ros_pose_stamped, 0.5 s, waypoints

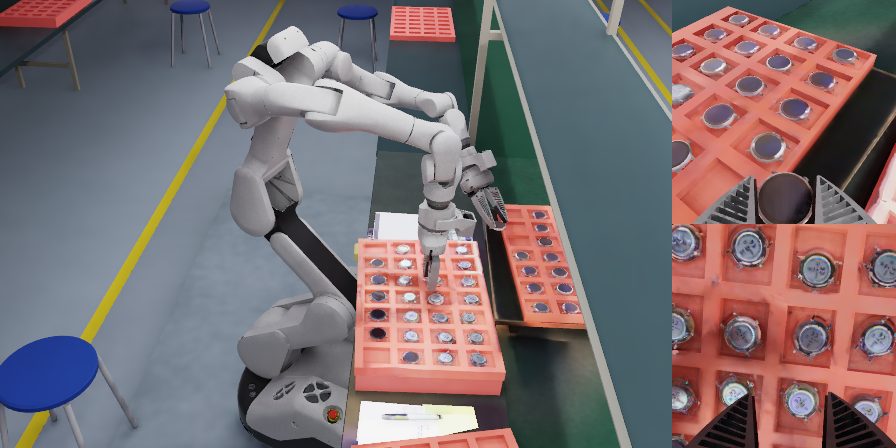R 399 -179 199, -3 3 -100, 56 -83 -4, 47. L 453 224 161, 67 -35 -66, -47 -88 -1, 39. Base. Head 0 55. Camera 868 -1489 1309, -41 72 -56, 87 50 0
right_pose: {position: {x: 0.3994, y: -0.1793, z: 0.1985}, orientation: {x: -0.956, y: -0.293, z: 0.009, w: 0.016}}
right_gripper: {position: 0.0475}
left_pose: {position: {x: 0.4533, y: 0.2243, z: 0.1610}, orientation: {x: 0.884, y: -0.221, z: 0.401, w: 0.097}}
left_gripper: {position: 0.0395}
base: {forward: 0.0000, left: 0.0000, turn_left: 0.000}
head: {pan: 0.000, tilt: 0.965}

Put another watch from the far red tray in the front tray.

right_pose: {position: {x: 0.3791, y: -0.0776, z: 0.2215}, orientation: {x: -0.941, y: -0.338, z: 0.010, w: 0.021}}
right_gripper: {position: 0.0494}
left_pose: {position: {x: 0.3096, y: 0.1343, z: 0.1583}, orientation: {x: 0.870, y: -0.274, z: 0.393, w: 0.119}}
left_gripper: {position: 0.0347}
base: {forward: 0.0000, left: -0.0001, turn_left: 0.000}
head: {pan: 0.000, tilt: 0.962}
